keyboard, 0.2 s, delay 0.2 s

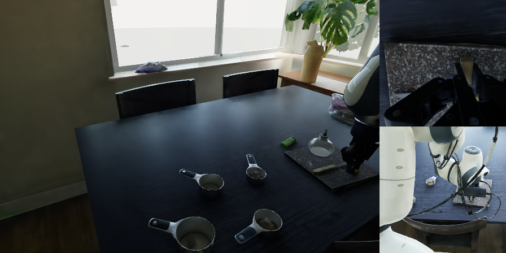R 501 445 590, -1 100 0, -92 -1 -38, 14. Camera 483, 0 45 89, 100 0 0

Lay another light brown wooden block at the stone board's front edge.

> x14
